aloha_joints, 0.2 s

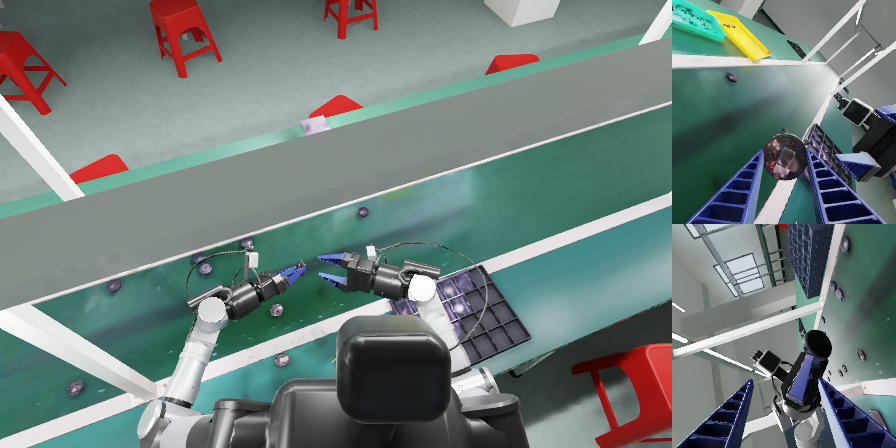R joints -31 -13 10 -88 -88 54 -51, 459 87 274, 40 91 -12, -30 0 -95, 63. L joints -13 43 -7 -92 115 40 123, 477 156 226, 63 -75 -18, -47 -56 68, 41. Camera -83 49 1292, 56 0 -83, -1 -100 0
[-0.220, 0.751, -0.128, -1.611, 2.001, 0.706, 2.142, 0.40, -0.539, -0.218, 0.182, -1.538, -1.531, 0.935, -0.895, 0.61]

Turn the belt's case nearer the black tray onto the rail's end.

[-0.192, 0.656, -0.048, -1.583, 2.103, 0.768, 2.279, 0.29, -0.552, -0.222, 0.204, -1.479, -1.632, 0.900, -0.936, 0.60]
